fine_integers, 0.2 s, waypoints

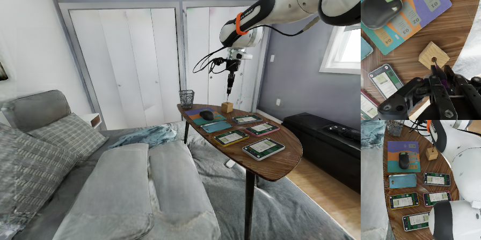R 714 -40 125, 1 9 -100, 81 -59 -5, 18. Camera 38 468 327, 87 -26 -42, -31 -95 -5
71429,-3968,12515,-27340,-13888,-668,1764

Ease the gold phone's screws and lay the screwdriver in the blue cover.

71111,-4147,12780,-27376,-13729,-230,5
